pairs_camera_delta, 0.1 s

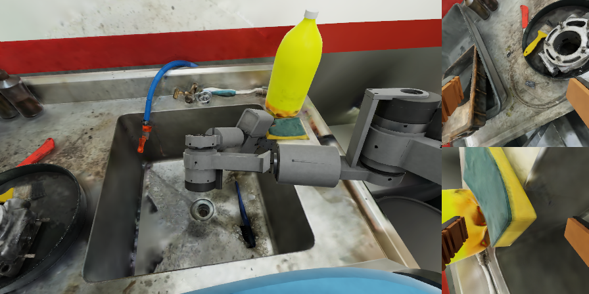R 134 -37 627, 59 -9 80, -43 81 40, 67. L -510 70 95, -17 0 99, 81 57 14, 68. Base. Head -11 52. Camera 781, 2 -63 -78

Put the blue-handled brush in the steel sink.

R: position x=+13 y=+2 z=+19 rotation rx=-0.2 ry=+0.0 rz=+0.0 grip=+1 | L: position x=+0 y=+0 z=+0 | base forward=+0 left=+0 turn_left=+0.0 | head pan=+0.1 tilt=-0.1
